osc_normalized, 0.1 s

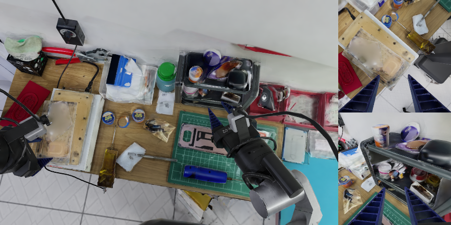R 434 -90 126, 77 53 -35, 57 -82 0, 40. L 255 337 167, 27 -31 -91, -75 -66 0, 57. Camera 168 9 961, 27 3 -96, 13 -99 0

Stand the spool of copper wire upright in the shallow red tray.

[0.000, 0.000, 0.000, 0.000, 0.000, 0.000, 0.24, 0.001, 0.018, 0.004, -0.012, 0.008, 0.010, -0.12]
